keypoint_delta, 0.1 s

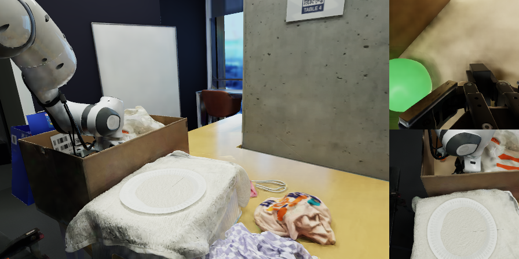R -328 437 704, -13 96 -24, -27 20 94, 20. Camera 481, -1 27 96, 100 4 0

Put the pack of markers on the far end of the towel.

R501416494483507533499497497
